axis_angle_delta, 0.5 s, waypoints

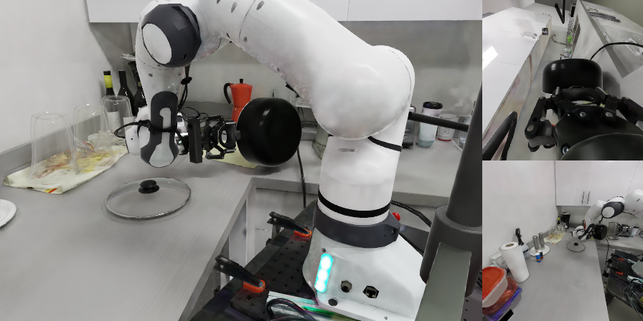R 489 -359 141, -56 -83 -5, -11 14 -98, 84. Camera -123 498 491, 52 -76 -38, -82 -57 0

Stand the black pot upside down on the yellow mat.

position: 3.9 -1.3 -1.3; rotation: 0.28 0.95 0.12 15.3; gripper: 4.3
